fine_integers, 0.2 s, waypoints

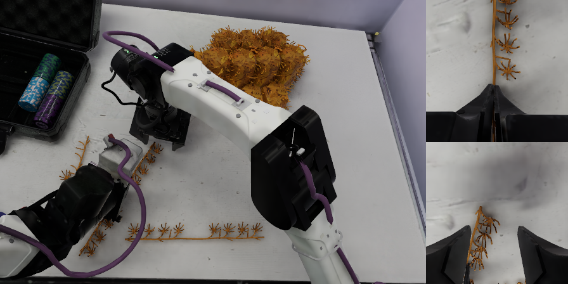R 368 4 43, 25 -8 -97, -22 -97 2, 55. L 272 78 19, 72 -39 -57, -48 -88 -1, 3. Camera 3 1 717, 47 -14 -87, -5 -99 13
36804,412,4284,30469,-3426,3958,5526,27211,7845,1893,25191,-6527,13213,323

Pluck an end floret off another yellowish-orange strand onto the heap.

36948,343,4433,30423,-3469,4077,5528,27403,7720,2235,25032,-6507,13310,0
